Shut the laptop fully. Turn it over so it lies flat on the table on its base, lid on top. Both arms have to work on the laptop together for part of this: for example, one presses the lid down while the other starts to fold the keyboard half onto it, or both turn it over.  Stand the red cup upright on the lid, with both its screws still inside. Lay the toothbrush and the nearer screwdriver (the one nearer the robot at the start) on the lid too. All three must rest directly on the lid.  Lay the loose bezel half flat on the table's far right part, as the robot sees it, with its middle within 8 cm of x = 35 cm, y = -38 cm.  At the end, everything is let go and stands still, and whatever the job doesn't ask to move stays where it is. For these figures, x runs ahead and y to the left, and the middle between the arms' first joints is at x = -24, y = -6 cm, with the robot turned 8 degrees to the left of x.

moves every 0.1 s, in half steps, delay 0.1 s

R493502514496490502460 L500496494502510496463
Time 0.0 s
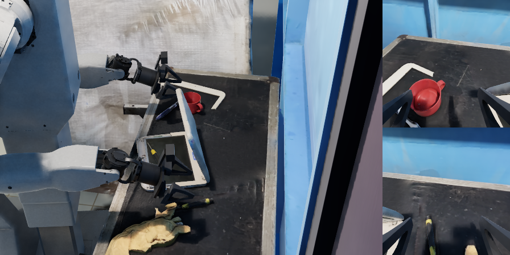C538 R503754511593537503503502400090e344743510 L495754630593538501502498400089e336741622

R487510523494480506460 L501490488502520492463
R481512533490470510464 L499488488504528490476
R476516535485468511485 L496490490506532490500
R476516539485464511500 L497490486507534488500
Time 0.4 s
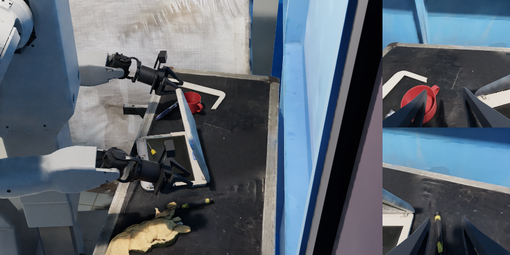C538 R500754519589541518521497402039e344742500 L495751627594531485485499401051e336741630

R476516541485464511500 L499488486509536488500
R476516535485464511500 L499488484509536488500
R476514537486464509500 L499488486507536486500
R480512537486466509500 L499486486507534486500
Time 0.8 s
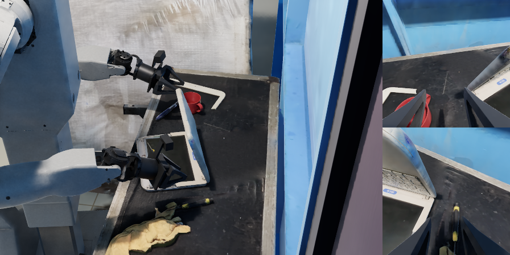C538 R495758528579550537546493412040e347739484 L494750623590524463461505408051e337738645

R482512537486466509500 L501486486507534486500
R482510537486464509500 L503482484507534486500
R483510533486464509500 L505482486507534486500
R485510533484464509500 L505482486507536486500
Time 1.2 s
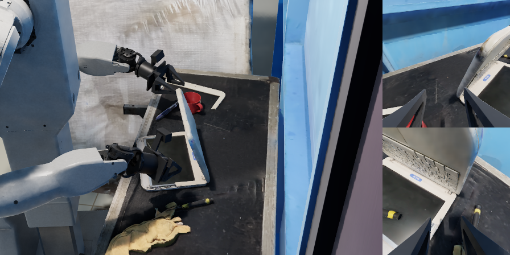C538 R490760537563558551568490427040e355737470 L493747619581518444441512420051e341737657

R484510535486466507500 L505482484507536486500
R486510535486466507500 L503484484507534486500
R487514531486466507500 L503482484507534486500
R489512532486464509500 L503482484507536486500
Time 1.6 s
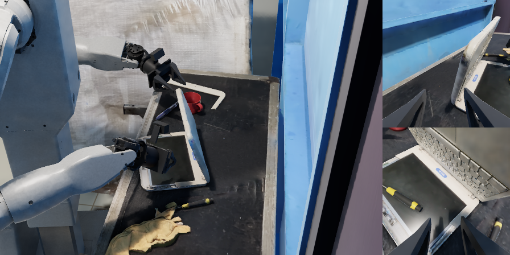C538 R485761546547565559583490445040e366735459 L493745616568514428427520435051e348735666

R491508530486466507500 L505482486507536486500
R493508532486466507500 L507482486505534486500
R492508534486466507500 L505482486505532486500
R494508534486466507500 L505484488505528488500
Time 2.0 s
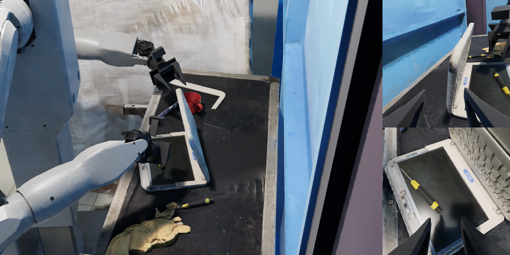C538 R479765555523574563596494473040e383732452 L492742612547511412414529458051e358734675

R499504530488470503500 L506486492504520490500
R505502518492480502500 L506490496502512494500
R505502514492484502500 L502494498
R499506514492484504500
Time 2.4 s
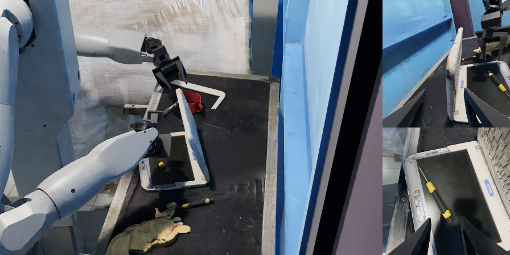C538 R477765560510579561599495490040e396731450 L493741611538510408412534467051e364734678

R495506518494484504500
R505500514496488502500
R506502508496492500500 L500496498
R504502510496494500500
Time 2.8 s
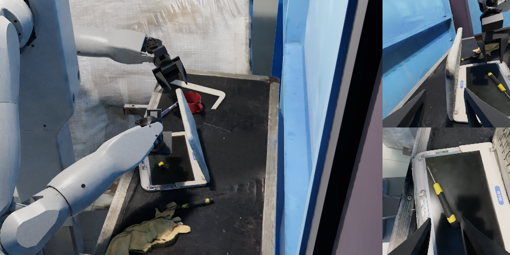C538 R476766563502581558600498500040e402731451 L493741611538510408412534467051e364734678

R499504512496492502500e515508515
R497506514496490504500e517508517
R501502516498492502500
R502500510
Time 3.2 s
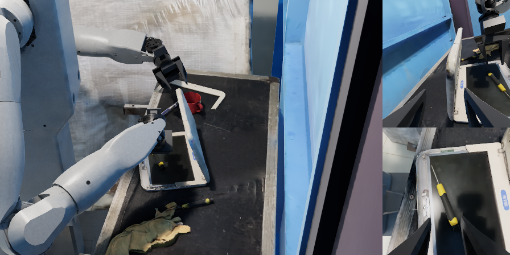C538 R474767565496583556600500506040e405731452 L493741611538510408412534467051e365734678

R506500504
R504502500
R504502500
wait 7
R500522508
R499540514
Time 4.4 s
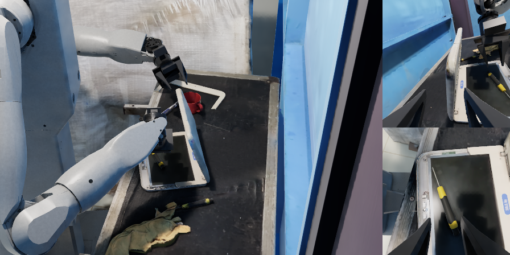C538 R475768565496583556600500507040e406732453 L493741611538510408412534467051e365734678

R499544514
R495536514
R498530510
R498524508
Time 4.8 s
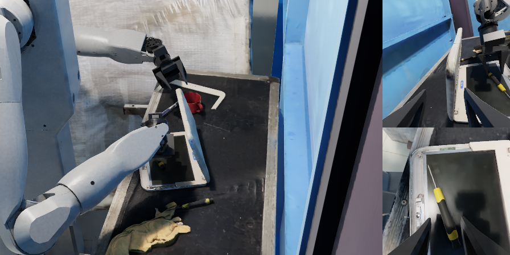C538 R475775568496583556600500507040e406734456 L493741611538510408412534467051e365734678

R498518506
R498516504e487510513
R498516504e485510513
R494514506
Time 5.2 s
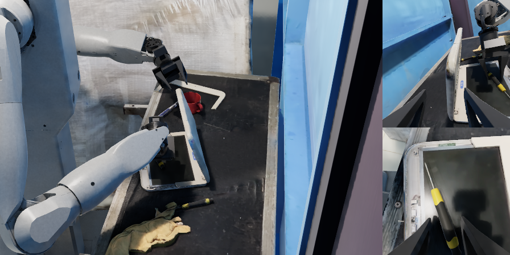C538 R476779569497583556600499507040e405735458 L493741611538510408412534467051e365734678

R496512506
R498514504
R498510502
R498506502
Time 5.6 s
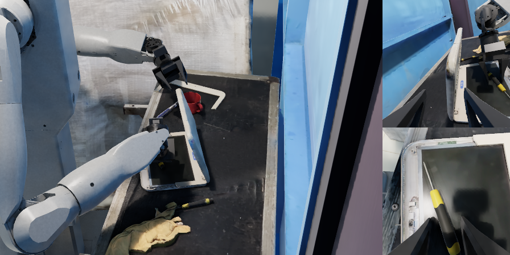C538 R475781569496583556600500507040e404736459 L493741611538510408412534467051e365734678

hold
hold
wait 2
R498502502500502500461
R498504502500502500461
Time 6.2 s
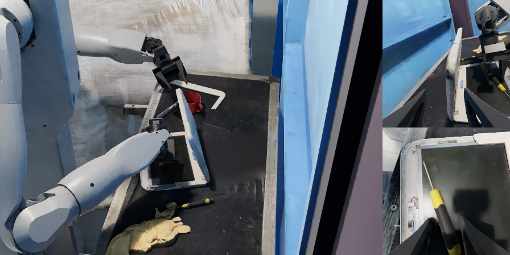C538 R476781569497583556600500506026e404736459 L493741611538510408412534467051e365734678

R498504500500500500475
R498504498500500502487
R498504498498500502487
R498504496498500500487
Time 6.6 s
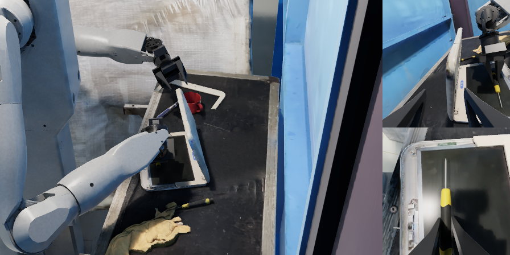C538 R475781570497583556600499506014e404736459 L493741611538510408412534467051e365734678

R502480498
R504456496
R508432498
R516418499
R516444497
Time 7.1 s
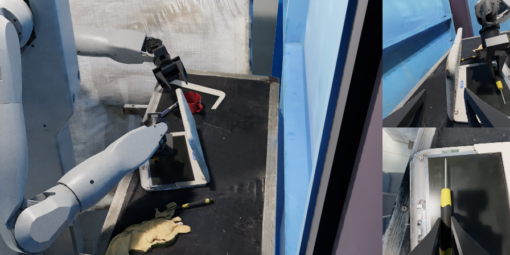C538 R475772570496583555600501507014e405735459 L493741611538510408412534467051e365734678

R510476496e502500502
R504494498e496504504
hold
R500496502
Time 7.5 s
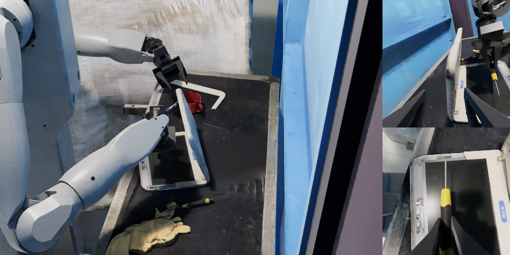C538 R476769569497583555600499507014e406734457 L493741611538510408412534467051e365734678

R502496502
R502496500
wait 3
R487500473500502500490
R474500447
R472504447
R471510441498502502490
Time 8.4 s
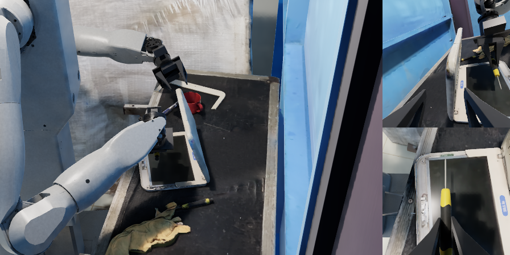C538 R473768563497583555600500506014e402732453 L493741611538510408412534467052e365734678

R469504439500504500490
R465500430
R466510444e452474464
R468510449498502502490e453474466
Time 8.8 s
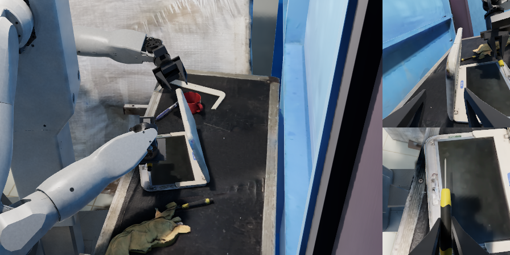C538 R469769551498583555600500504014e393726444 L493741611538510408412534467052e365734678

R466502446
R459500434500502502490
R469510443
R468516449498502502490
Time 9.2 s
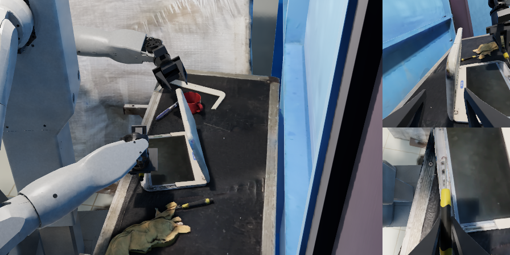C538 R464769540499583555600500501014e385720437 L493741611538510408412534467052e365734678

R466516446
R461522432500504500490
R466522450
R472540465
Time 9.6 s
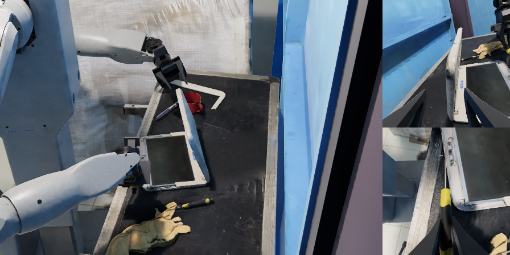C538 R459771530501583555600499499014e378712431 L493741611538510408412534467052e365734678

R477554471
R485550471
R487542481
R498532494
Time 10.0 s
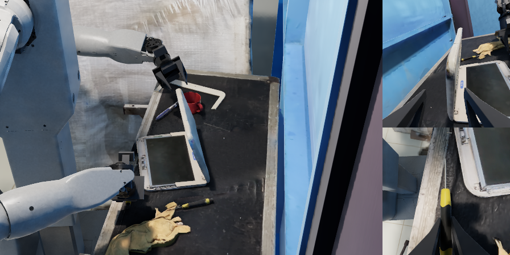C538 R455780527499583556600501499014e374710430 L493741611538510408412534467052e365734678

R504526498
R502522500
R502510502500500500519
R504502502500500500519
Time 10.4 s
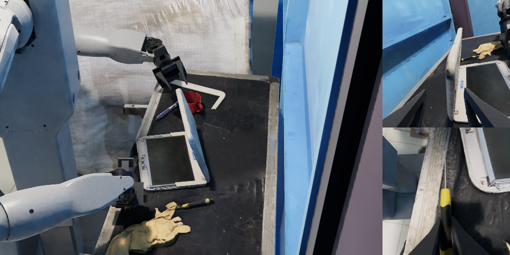C538 R455783527500583556600500500015e373711430 L493741611538510408412534467052e365734678

R502502500498500500517
hold
hold
hold
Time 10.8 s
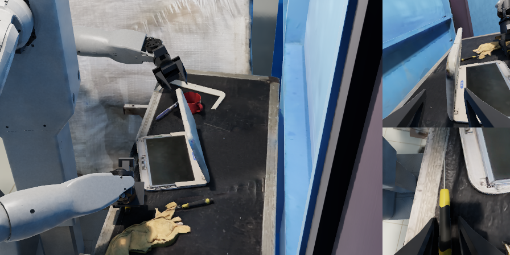C538 R456783527500583556600500500032e374710430 L493741611538510408412534467052e365734678

hold
R502470492500500498500
R503438486
R515430487511494486519
R520446491517486477519
R520472499519484473511
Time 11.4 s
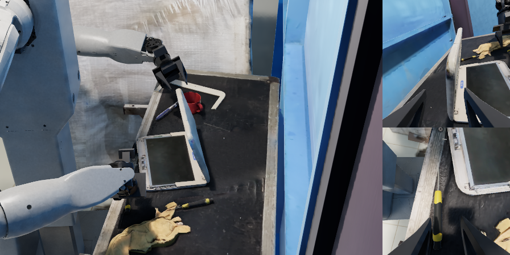C538 R460771525506579561599490503049e373706427 L493741611538510408412534467052e365734678

R518484505519486475500
R524490505521486473500
R530490503521486471500
R530490505521486471500
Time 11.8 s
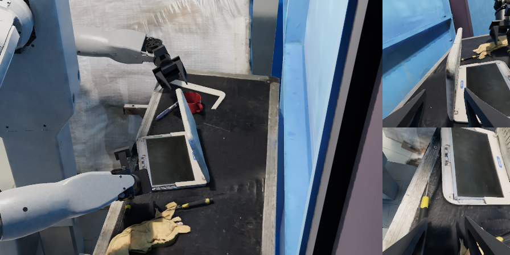C538 R464768527512568572596472511050e372704426 L493741611538510408412534467052e365734678

R530488505519488473500
R532488505519488473500
R534486506521486471500
R538484506521486471500
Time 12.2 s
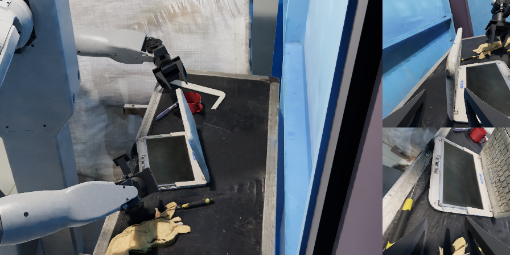C538 R469766528516554583587453514050e371707428 L493741611538510408412534467052e365734678

R536484508521486471500
R536484508521486471500
R532488507521488473500
R522492505513494483500
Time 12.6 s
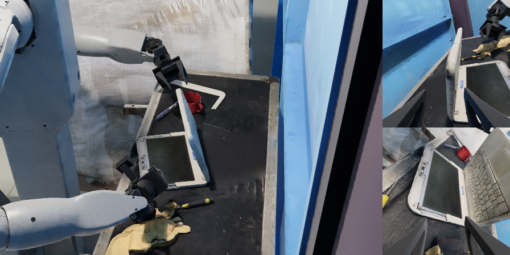C538 R477762529516536592572432514050e373713432 L493741611538510408412534467052e365734678

R518492505511494486500
R516492505511492486500
R520492503511494484500
R518492503511496486500
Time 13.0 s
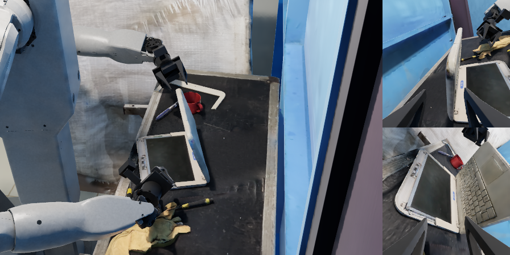C538 R480761530515528595564424512050e375717436 L493741611538510408412534467052e365734678

R514492505511494488500e518508505
R516492503511494488500e524504501
R516494501507494488500
R512494497502498492500
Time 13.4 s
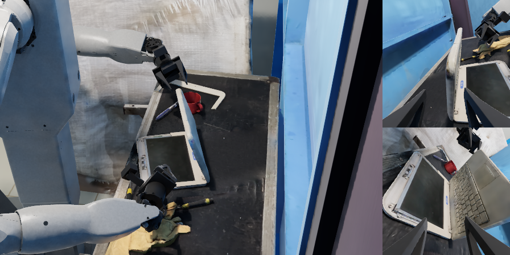C538 R482760531513520597558419509050e378720437 L493741611538510408412534467052e365734678

R506498498
hold
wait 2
L505508482
R500498500 L510514466
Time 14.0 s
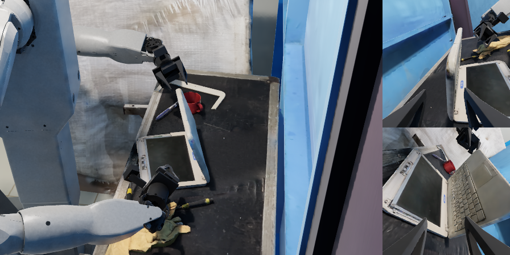C538 R482760531513520597557418509050e378720438 L493741611538510408412534468052e365734677

L514516453
Re513480481 L518516451
Re517476475 L518516451
R498502496 L516516455
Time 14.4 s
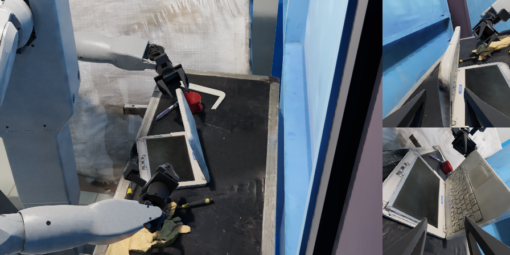C538 R481760532513518597557418508050e379719437 L495744601537510408411534468052e368737674

R506496494 L523506475500498508476
L528498495497498514476
R496502504e515480481 L542492508497498522486
R496502502e519476477 L550492510495498530500
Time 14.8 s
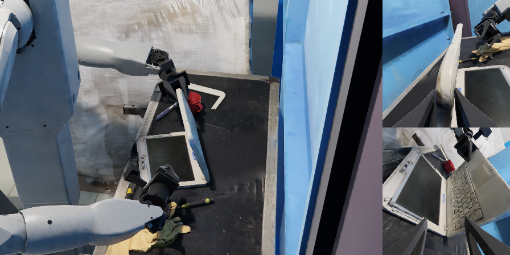C538 R482759532514518597557418507050e381717434 L498746597534513407408524469027e374739671

R500502494 L561492513495496532500
R508496492 L563492513497496530500
L563498515497496530500
R496502506e517480483 L561502515497496530500
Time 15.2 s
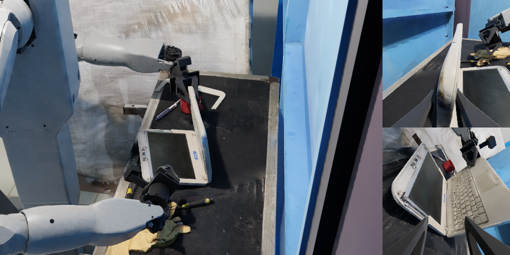C538 R483759530513520597556418509050e383714432 L508746599531518407405501468027e384740671

R496502504e519476479 L559506513495496532500
R498502496 L558508509495498532500
R508494492 L546506506495498526500
L536504504497498518500
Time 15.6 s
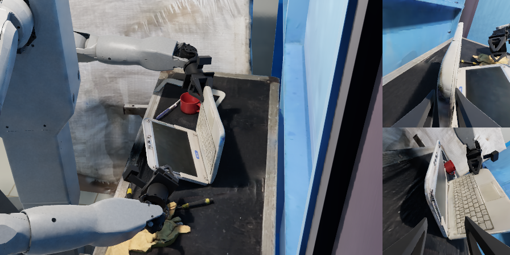C538 R483759530513520597556418510050e384713430 L517748601529522407408481467027e393740670

R495506524e518494495 L518502501498500510500
R498508542e524504503 L504500496
R504504544 L498498494
R512496537 L496498494
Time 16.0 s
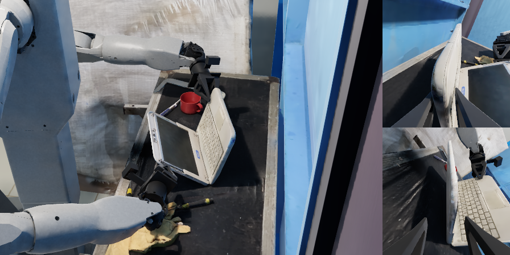C538 R482761536513520597557419509050e386713431 L521749603529523407409475466027e398740669

R506498536 L498500494
R499502532 L498500494
R497502524e516500499 L498500496
R501500518e520494495
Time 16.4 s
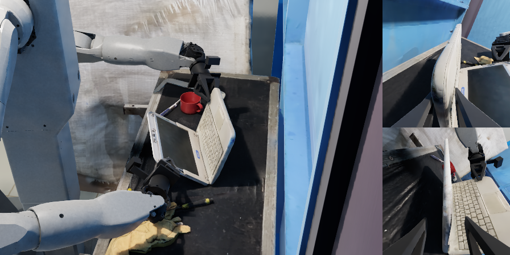C538 R483761542514519597557418508050e388716433 L520749602528523407409475466027e398740669

R503500514
R508498510
R503500514
R499500514
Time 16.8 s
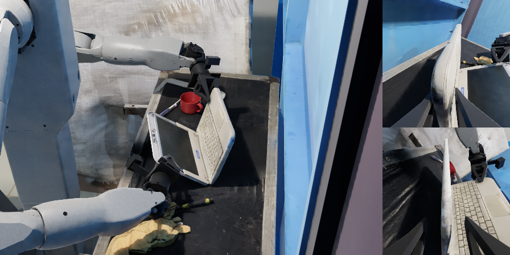C538 R484761544514520597557418509050e390716434 L520749602528523407409475466027e398740669

R498502510502500500460e512494497 L500500500500500500483
R498502504500500500460e512492493 L500500500500500500483
R500500498500498500464 L500500500500500500489
R506498494498500498485 L502500500500498498489
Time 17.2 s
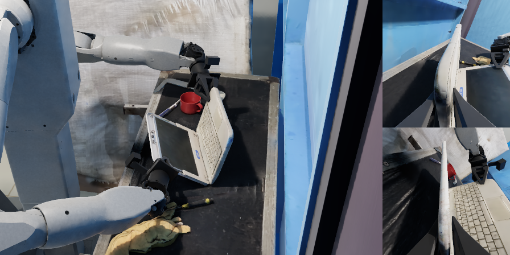C538 R482762546513519597557419509010e391717434 L520749602527522406409474467022e398740669

R504496496500500498491 L502502500502498498489
R504496496500500500491
R504496496500500500491
R504498498
hold
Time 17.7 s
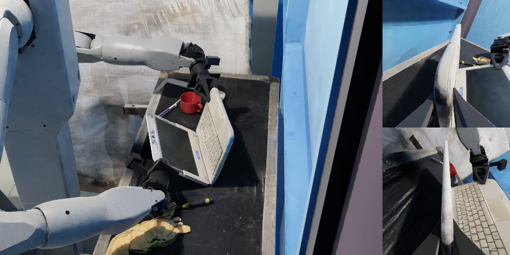C538 R482762546512520597557419509010e392716433 L520749602527522406409474467022e398740669

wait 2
R502492502500504504491 L506500502500502504507
R500484506500506510491 L512502503500504510500
R500480506497506514491 L518500503499506514500
R498478508499506514491 L518498501497508514500
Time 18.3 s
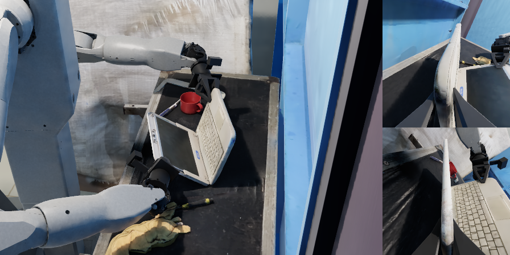C538 R483760546514522596562422509010e392715432 L522750602525524406410470468022e401739668

R498478510501506514491 L518500503495508516500
R499478512501504514491 L518500503495506516500
R499478512501504516491 L518502503495506516500
R499478512501506516491 L518504503495508518500
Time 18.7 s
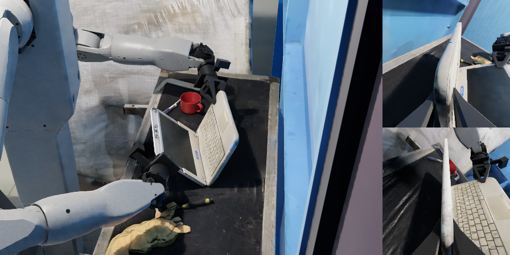C538 R484758547515525596570429508010e393713431 L525752601520526405413461471022e407738668

R499478512501506516491 L518504503495508518500
R499478512503504516491 L518502503497508518500
R501478512501504516491 L516504503495506518500
R501478512501504516491 L518504505495506518500
